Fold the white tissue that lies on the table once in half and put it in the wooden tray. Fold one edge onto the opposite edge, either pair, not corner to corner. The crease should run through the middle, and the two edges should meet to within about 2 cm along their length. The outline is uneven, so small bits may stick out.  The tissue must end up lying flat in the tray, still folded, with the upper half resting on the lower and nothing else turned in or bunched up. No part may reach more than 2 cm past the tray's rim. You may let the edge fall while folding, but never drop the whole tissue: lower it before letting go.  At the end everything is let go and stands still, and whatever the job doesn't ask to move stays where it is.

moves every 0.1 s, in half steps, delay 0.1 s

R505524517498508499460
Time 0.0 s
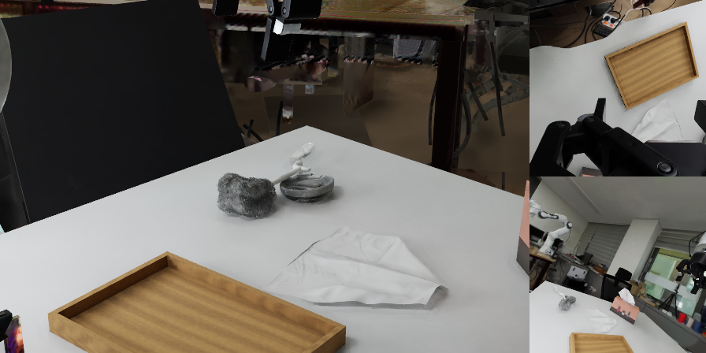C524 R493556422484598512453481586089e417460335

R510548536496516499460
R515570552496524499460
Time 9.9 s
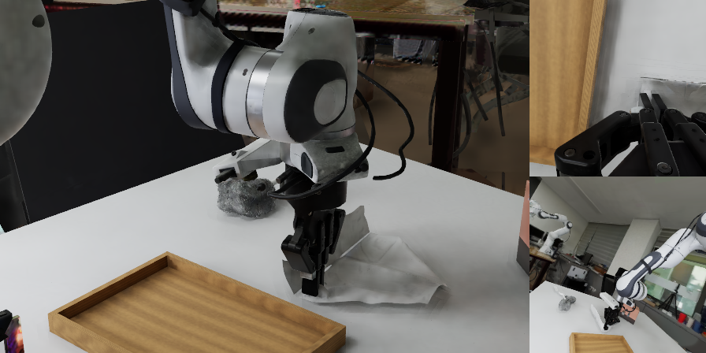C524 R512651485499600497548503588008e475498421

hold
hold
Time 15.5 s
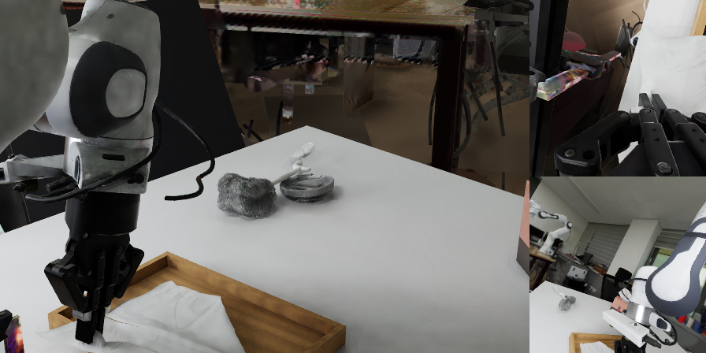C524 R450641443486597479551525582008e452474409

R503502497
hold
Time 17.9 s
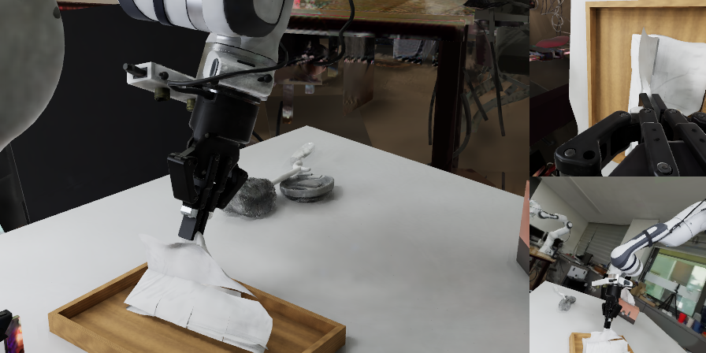C524 R475628476472589463554546571008e462487419

R531556531
R527550525
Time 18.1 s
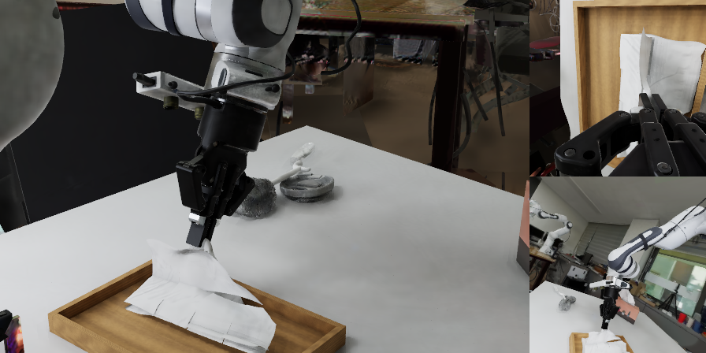C524 R477632479472589463554546570008e463490421

R523544519
R522542515
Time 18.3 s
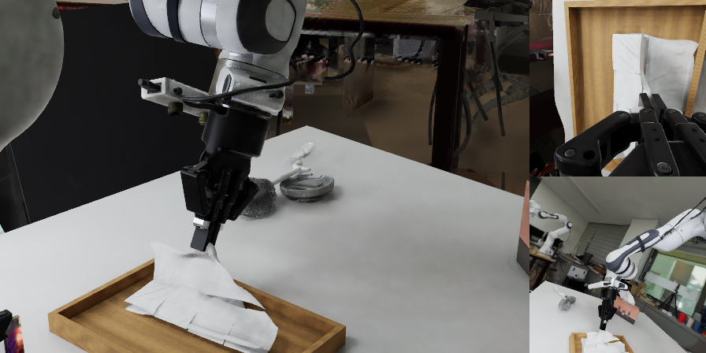C524 R478634480472589463554546570008e464493423

R521540512
R522538510
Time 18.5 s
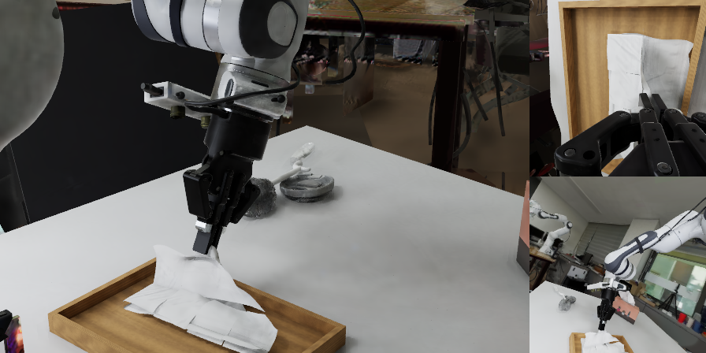C524 R478635481472589463554546570008e464495424

R522538510
R521534508
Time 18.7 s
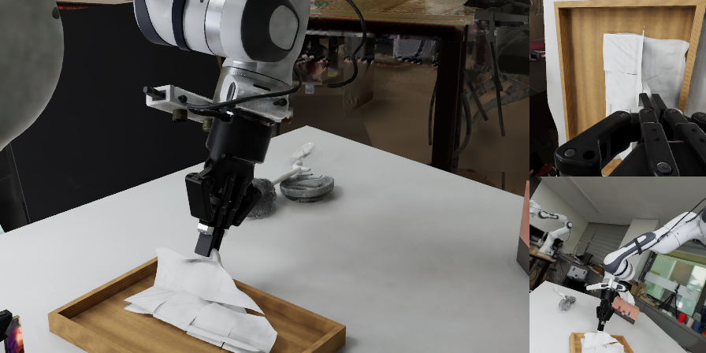C524 R479637482472589463554546570008e464496424

R518530504
R516526502
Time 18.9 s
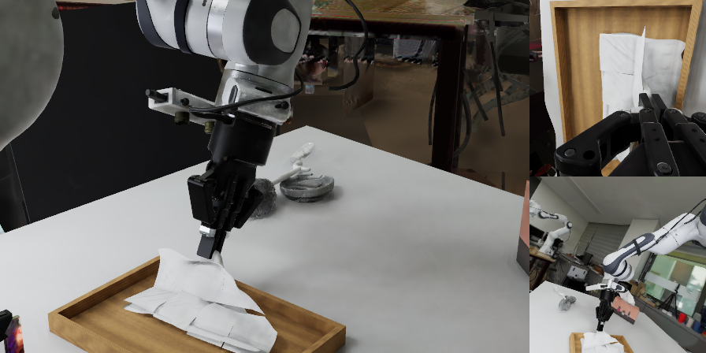C524 R479638483472589463554546570008e465497425

R515524499
R513522499
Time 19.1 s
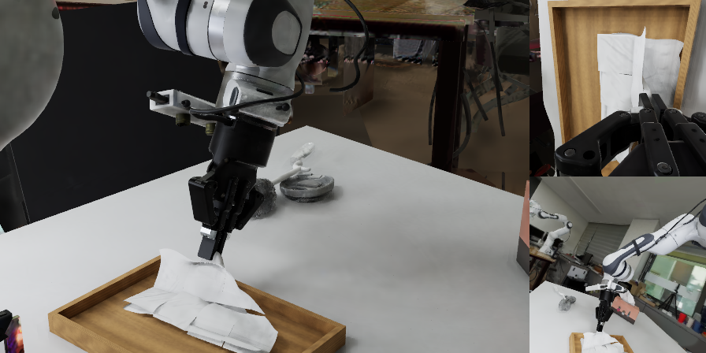C524 R480638483472589463554547570008e465498425

R513520499
R513520499
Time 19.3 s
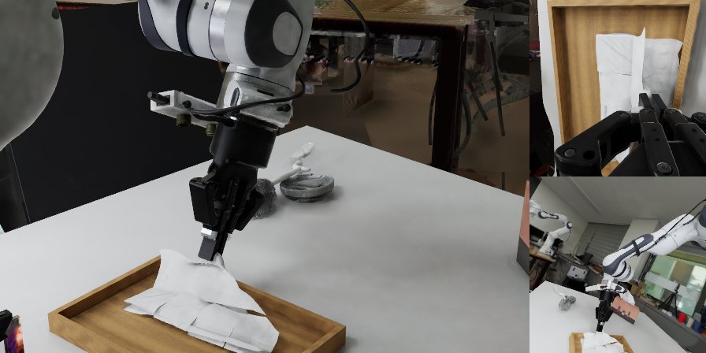C524 R480639483472588463554547570008e465499425

R509514499
R504508501
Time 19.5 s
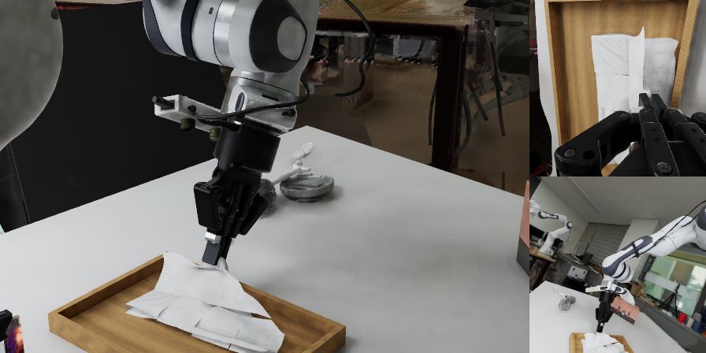C524 R481640483472588462553547570008e466500426

hold
R495496502
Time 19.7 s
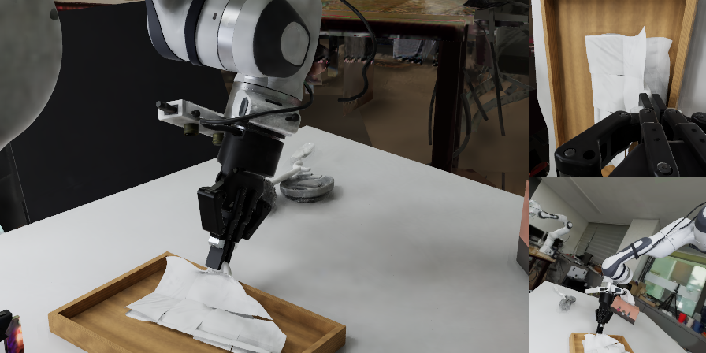C524 R482641483472588462553548570008e467501426

R496494500
R496496499
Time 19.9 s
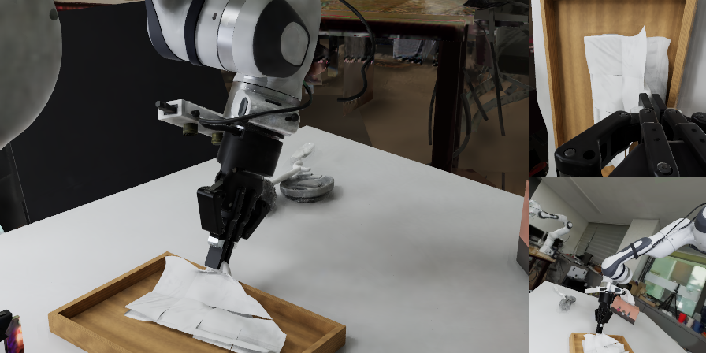C524 R482641483472588462552548571008e467501426

R499496497
R500496496
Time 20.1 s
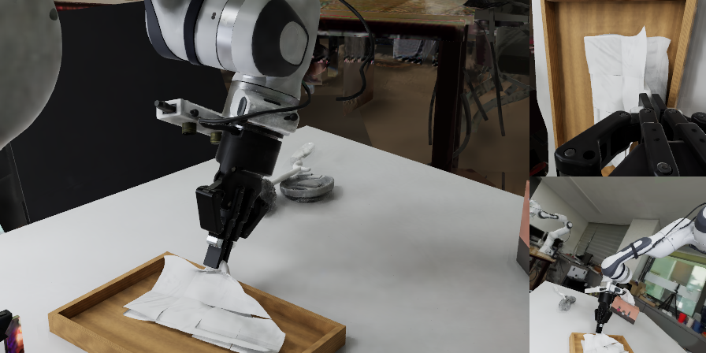C524 R481641483472588462552548571008e467501426

R500496496
R500496496
R500496496
R499496497
R499496497
R499496497
R499496497
R499498497
R500498496
hold
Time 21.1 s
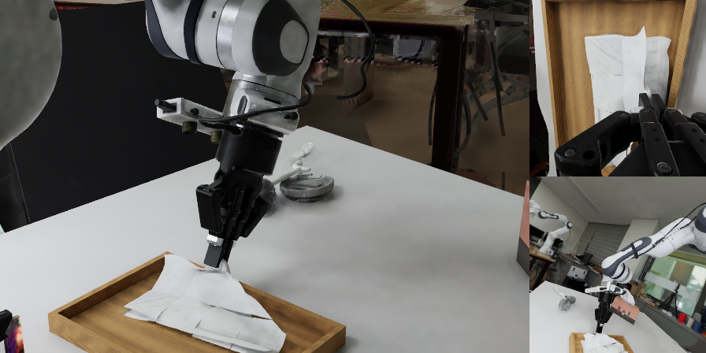C524 R481641483472588462552548571008e467501426

hold
hold
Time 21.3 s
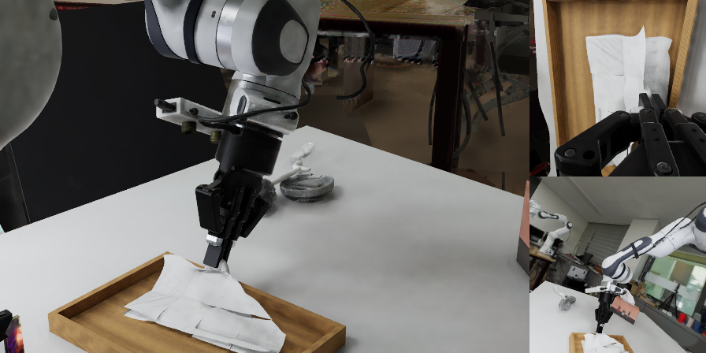C524 R481641483472588462552548570008e467501426

hold
hold
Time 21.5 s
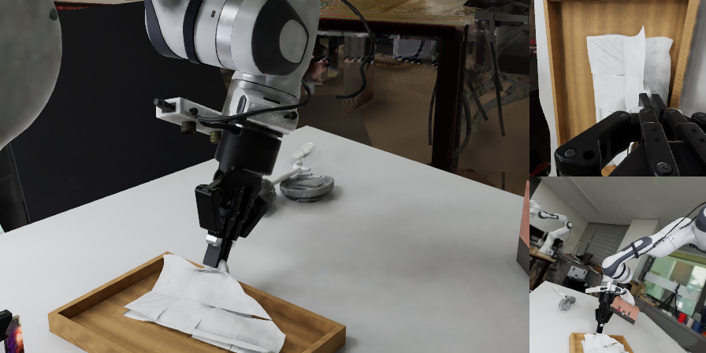C524 R481641483472588461552548570008e467501426

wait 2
R501502503501502498526
R501502503501502498526
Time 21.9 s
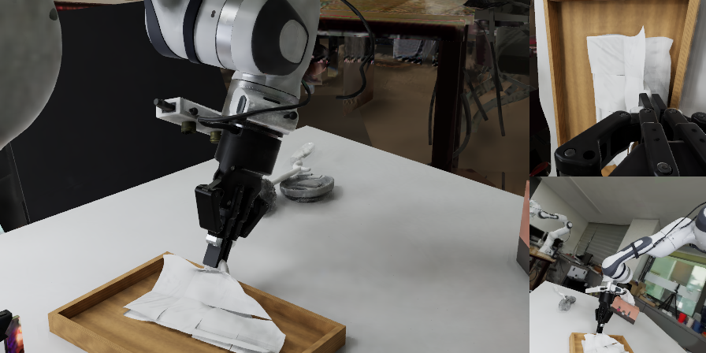C524 R481641483472588461553548570008e467501426

R501502503501502498525
R501502503500500500516
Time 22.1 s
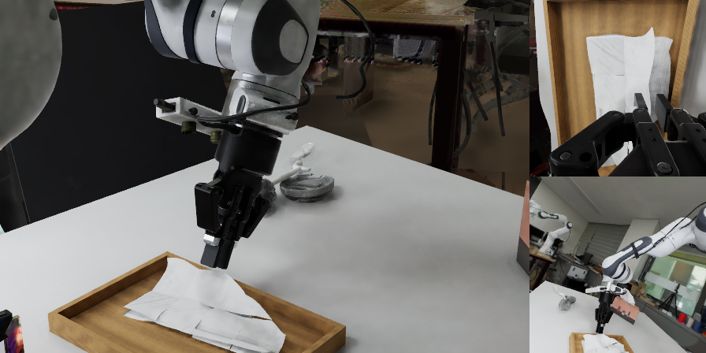C524 R481641483472588461553548570022e467501426

R501502503500500500507
hold
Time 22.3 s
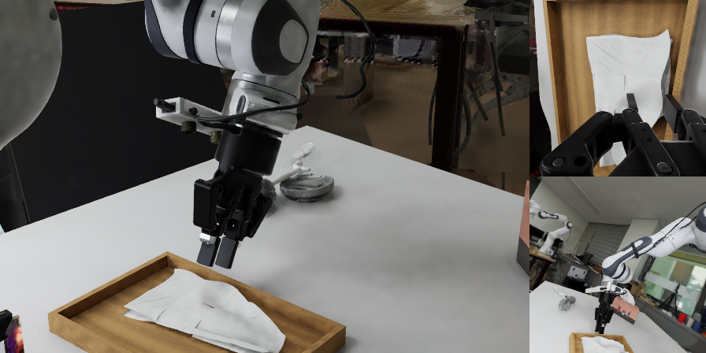C524 R481641483472588461553548570034e467501426

hold
hold
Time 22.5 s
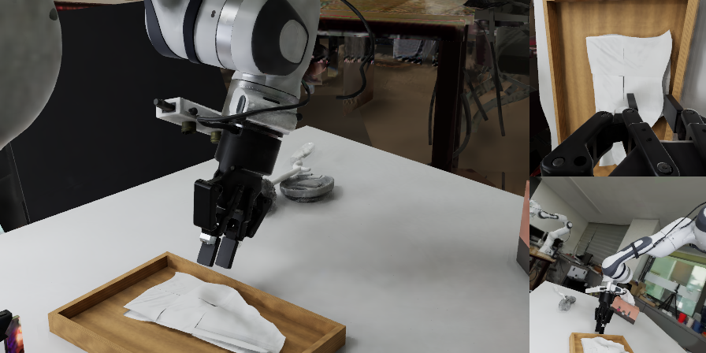C524 R481641483472588461553548570034e467501426

hold
hold
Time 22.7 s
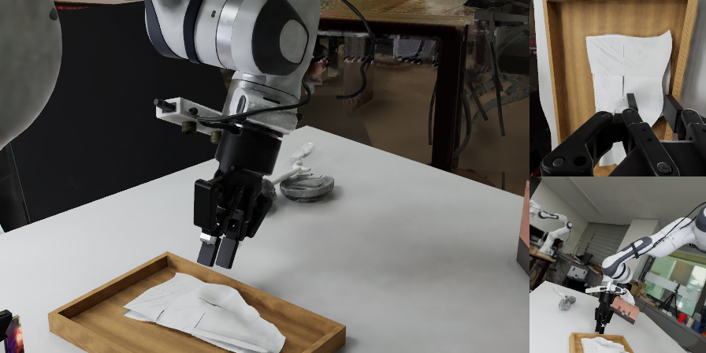C524 R481641483472588461553548570034e467501426

hold
hold
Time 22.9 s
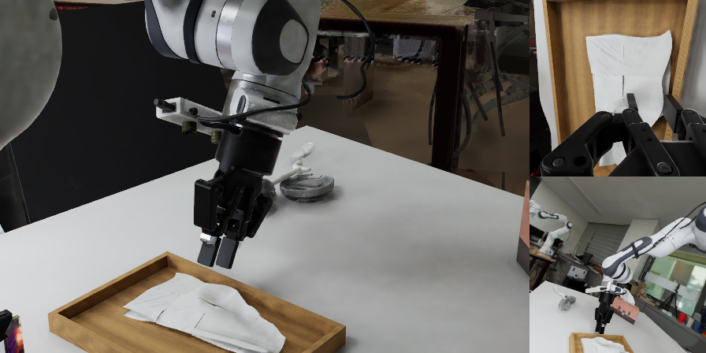C524 R481641483472588461553548570034e467501426

R501476498509502493500
R502450494520504486500
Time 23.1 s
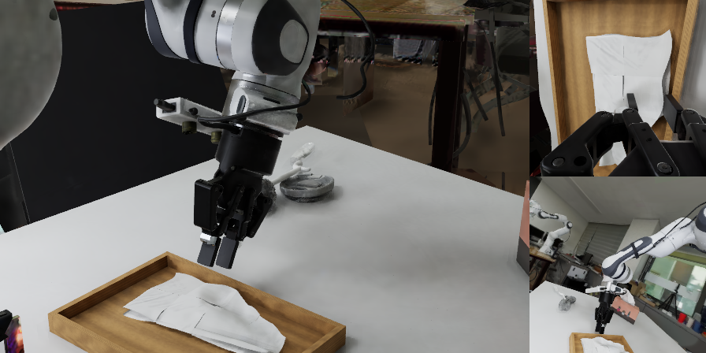C524 R481641483472588462553547570034e467500426

R500416483529506479500
R495384468533506474500
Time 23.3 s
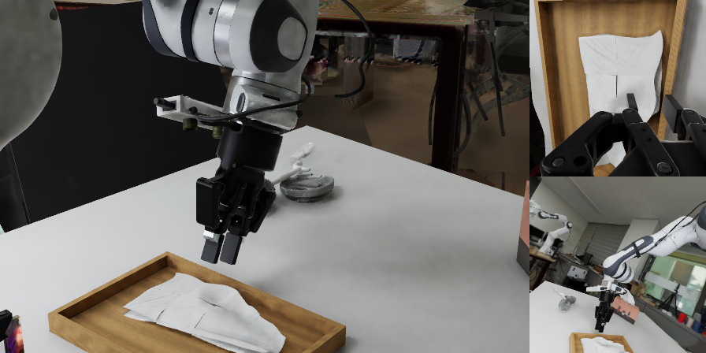C524 R483639485475591467556542572034e466497424

R492360452534506472500
R492348442534504472500
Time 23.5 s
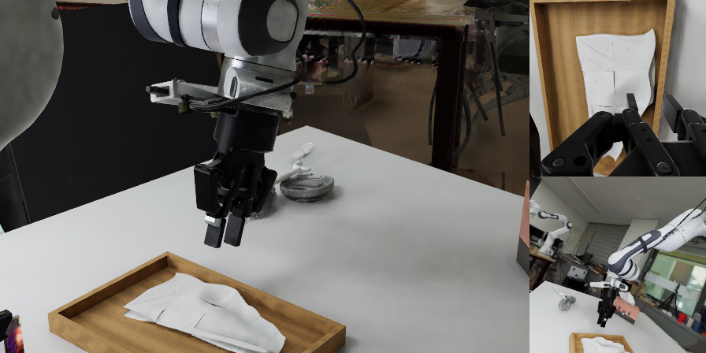C524 R484632485480595475559531574034e463489420

R495344432531502473500
R499348427528500476500
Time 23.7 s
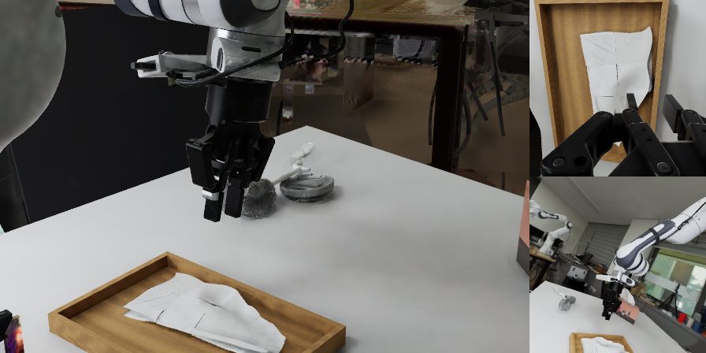C524 R484622484487598484561521576034e459478412

R504352427527500480500
R507354430524500481500
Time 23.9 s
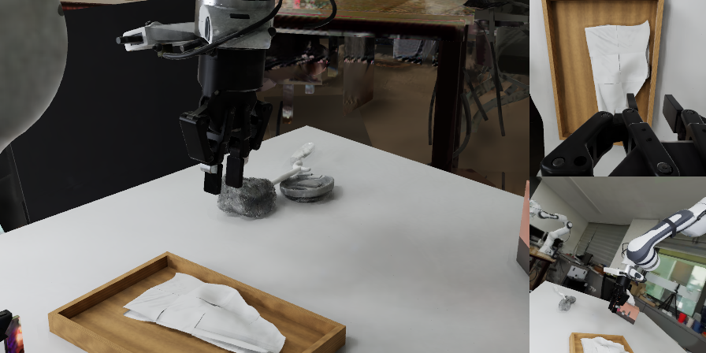C524 R485611480493599491562511577034e455470403

R504396444517502487500
R496436458510502491500
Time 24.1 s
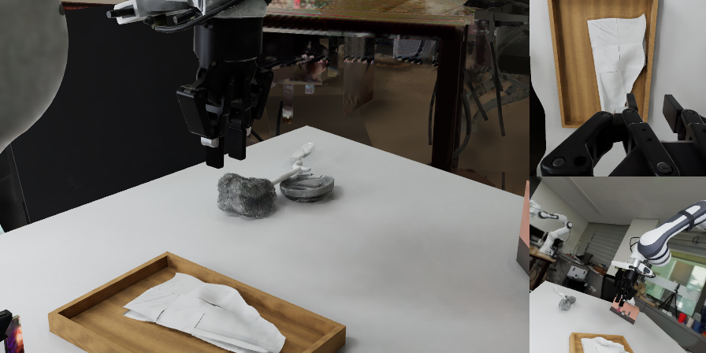C524 R486601477497600496563504578034e452463393

R493474474506502496500
R493496485
